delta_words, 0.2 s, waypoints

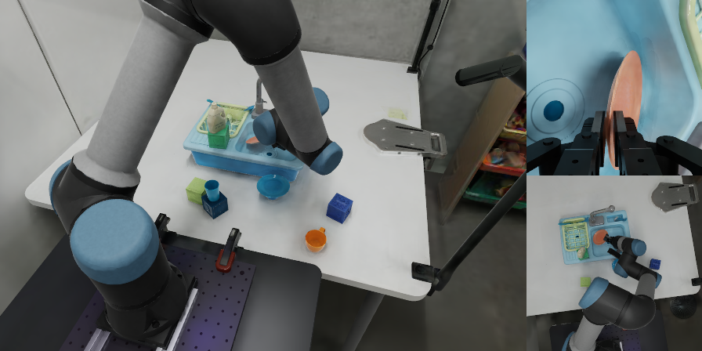R 15 692 862, -39 78 49, -49 -63 61, 7. Camera 792, 0 71 71, 100 0 0

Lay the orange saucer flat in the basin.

R left 1 down 7 away 1 tipaway 0 close 7
